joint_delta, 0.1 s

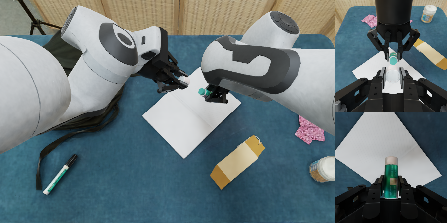R joints -21 8 31 -136 23 143 34, 493 -110 133, -3 31 -95, -100 -7 0, 24. L joints -22 2 5 -134 -66 133 73, 488 -16 217, 5 -71 -70, -100 -7 0, 24. Camera 131 3 834, 39 2 -92, 6 -100 0

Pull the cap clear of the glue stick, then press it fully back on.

R500500500500500500500476 L501496502498506497497477
